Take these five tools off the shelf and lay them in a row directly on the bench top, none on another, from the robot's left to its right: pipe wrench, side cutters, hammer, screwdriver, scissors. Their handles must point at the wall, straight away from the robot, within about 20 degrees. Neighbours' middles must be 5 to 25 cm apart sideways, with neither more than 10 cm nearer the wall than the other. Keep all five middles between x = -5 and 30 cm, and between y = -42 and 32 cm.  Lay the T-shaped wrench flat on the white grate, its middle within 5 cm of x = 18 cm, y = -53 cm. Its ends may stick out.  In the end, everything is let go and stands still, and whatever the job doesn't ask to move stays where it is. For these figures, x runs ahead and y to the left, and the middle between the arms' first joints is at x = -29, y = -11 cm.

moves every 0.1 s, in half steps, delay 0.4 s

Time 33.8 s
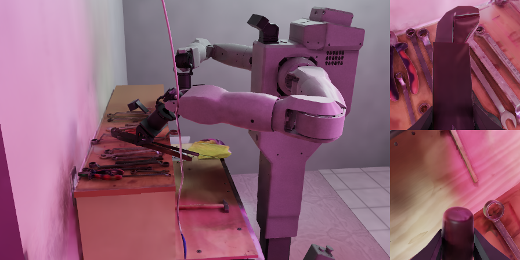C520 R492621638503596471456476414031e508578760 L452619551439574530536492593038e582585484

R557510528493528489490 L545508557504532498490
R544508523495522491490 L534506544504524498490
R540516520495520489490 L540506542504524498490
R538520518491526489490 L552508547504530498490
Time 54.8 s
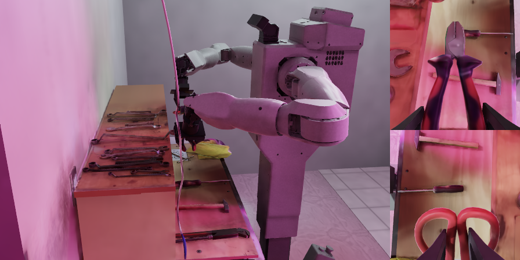C520 R486632665502588453401496488023e537588785 L494636581489582556598500519059e585587484

R515562516493534489490 L542562506494536499490e491530505
R518570518495536485490 L546578503492546501490
R522576518496536483490 L554592501492548497490
R520574516499538486490 L546582501494542497490
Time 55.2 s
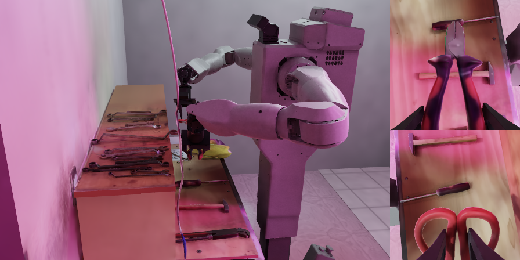C520 R489643668499586448400503506023e545593789 L501644582499584554600500501059e585588484

R523572514502538484490 L532568499496538502490
R525572511502534484490 L528566497496538504490e487536509
R523572512504534484490 L533570495496538502490e487542511
R521572510508536483490 L539584492494544499490e487544511
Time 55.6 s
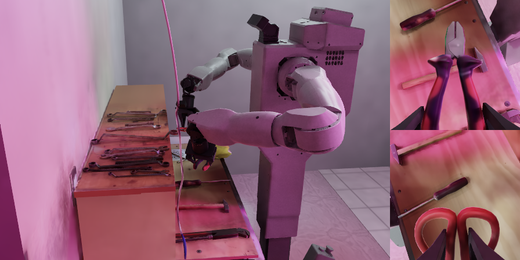C520 R490655672491584446406510533023e551596792 L509658582512587547596502471059e583592485

R519570506508534483490 L545596492492548497490e483544512
R518568500508532485490 L539588496496542498490
R518570502510532483490 L530574497498538500490
R514572503512532483490 L525570494496538500490
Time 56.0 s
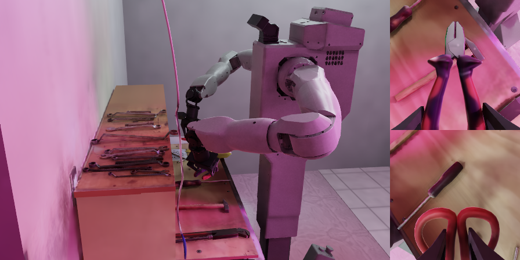C520 R493669675485587453420518558023e554600792 L512667580518590540585506448059e580597486

R512570501514534485490 L525572494496540498490
R512570497514532485490 L521576496496540498490e480548520
R514570497514532483490 L519576494496540498490e482554522
R510568501514532485490 L517580494497540494490
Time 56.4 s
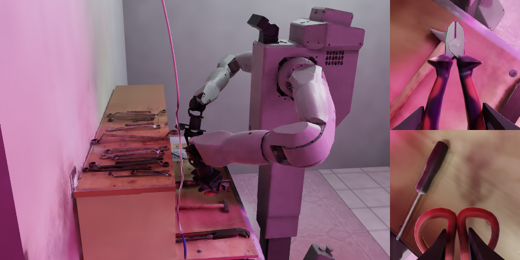C520 R496683677485592463439521577023e552605790 L518683577527592529565505424059e577603488

R508558499511528487490 L514574497497534492490
R506542499507518491490 L508550503499524494490
R504534498507516493490 L494534501499518494490
R504532502509516493490 L492528499499516492490e480532520
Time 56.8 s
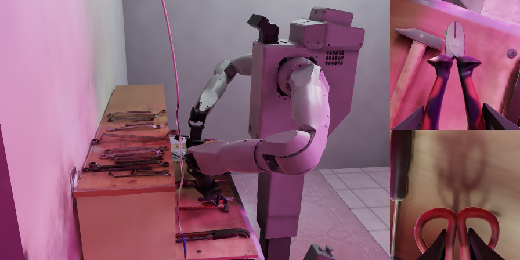C520 R498697678487596477462517591023e547612786 L519696575533593518540503409059e573610491

R504530502509514495490 L492528501499514492490e482530520
R506526499507512495490 L500528502501510494490
R504516498504508496490 L510522503499506494490
R502514498 L510518503
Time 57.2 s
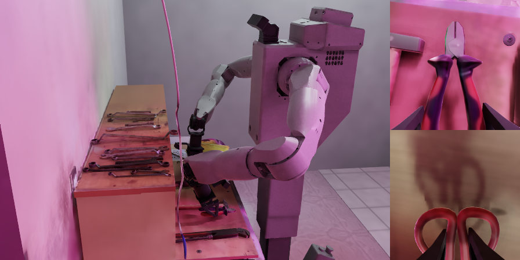C520 R498705679491598484477513597023e544617782 L518705573539592510524501403059e568616495

R502514498 L510520503
R502518500 L510522503
R502518500 L512524505
R502516500 L512522505
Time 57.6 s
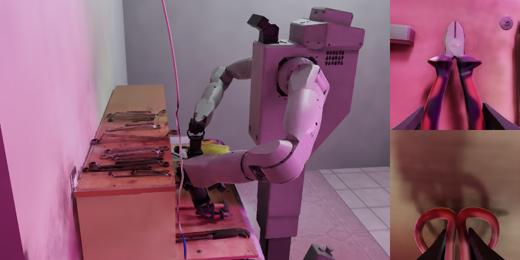C520 R499709679493599489484510598024e542619780 L516708572541591508518500402059e565619498

R502510500 L512516505
R502506498 L512510503
L512506503
L512506503
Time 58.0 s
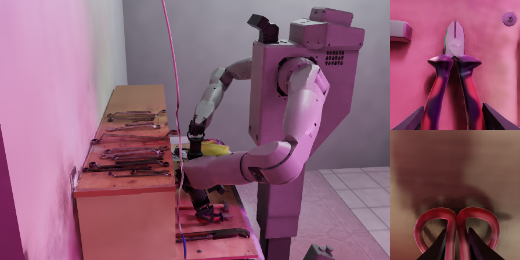C520 R499712679493599489485510598024e542620779 L515711573541591507518499402059e565620498

L510506503
L512506503
L510506503
L506504503
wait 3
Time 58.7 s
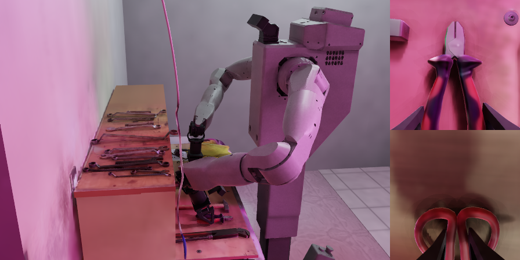C520 R499712679493599489485510598024e542621779 L516712572542591507518499402059e565621499

hold
R500500500500500500515 L500500502502500500514
R500498500500500500515 L500500502502500500514
R500500500500500500514 L500500502500500500513
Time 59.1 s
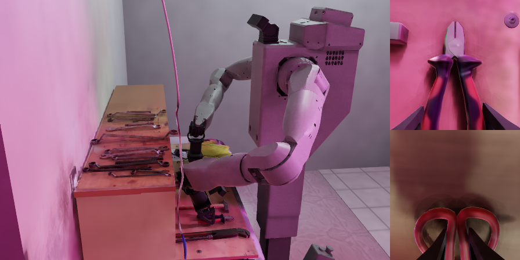C520 R499713679493599489485510598024e542621779 L517712572542590507518499402059e565621499

L500500496
hold
hold
hold
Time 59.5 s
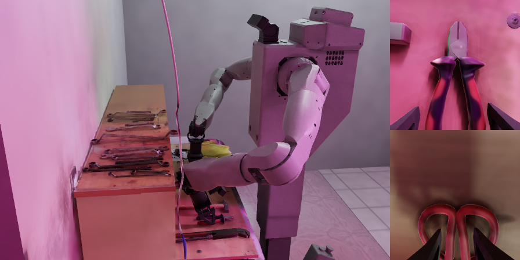C520 R499713679493599489485510598036e542621779 L517712573542590508518500402070e565621499

R500482500 L502484498
R502464500498500500500 L504464498
R504444500492500499500 L514444503
R504432504486500501500 L515432495
R501422510486500501500 L519424496
R505422513488500499500 L522420496
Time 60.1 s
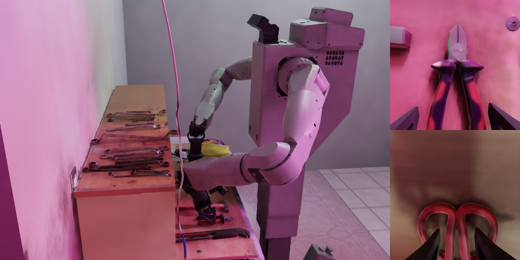C520 R500712679494599489485510598037e542620779 L518711574543590507517500401071e565620498

R505426509488500501500 L520426498
R504432504490500501500 L516432498
R503462506 L506462497
R497486506 L498486496
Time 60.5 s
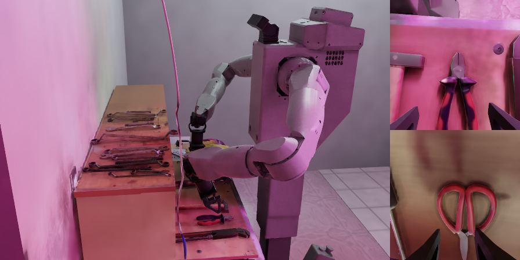C520 R502699679495598480485519597037e546614784 L523698575544590507517500401071e568615495

L496498496
L496498498
L496498498
hold
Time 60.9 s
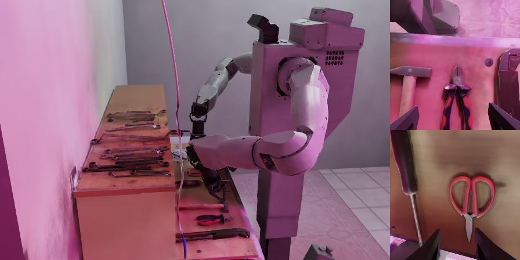C520 R503688679495596474485525596037e549608788 L526688575543590508516500401071e571610492

hold
hold
hold
hold
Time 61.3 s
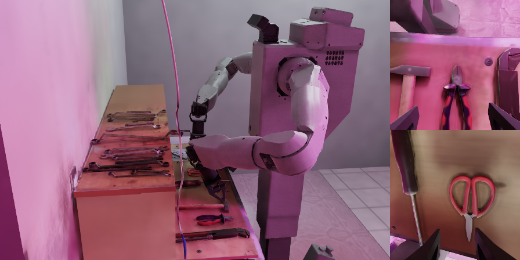C520 R503688679495596474485525596037e549608788 L526688575543590508517500401071e571610492

hold
hold
hold
hold
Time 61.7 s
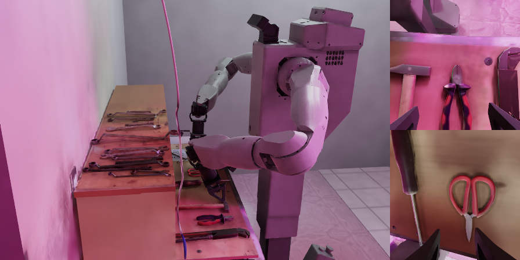C520 R503688679495596474485525596037e549608788 L526687575543590508517500401071e571610492

hold
hold
hold
hold
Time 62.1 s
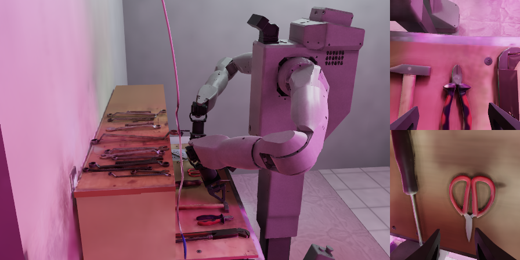C520 R503688679495596474485525596037e549608788 L526687575543590508517500401071e571610492

done
